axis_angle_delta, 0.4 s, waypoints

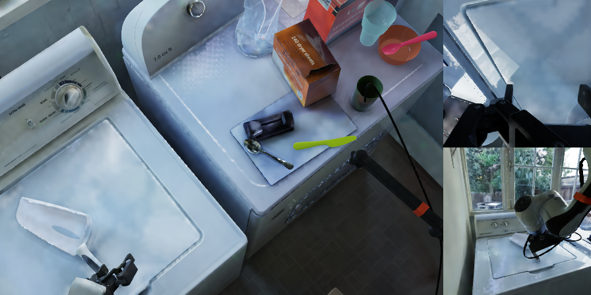R 489 69 111, 36 -59 -72, 40 80 -46, 70. Camera 216 -5 1295, 25 -24 -94, -68 -73 0

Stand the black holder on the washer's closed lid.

position: -0.1 -7.7 0.0; rotation: 0.44 -0.21 -0.87 16.0; gripper: 7.1
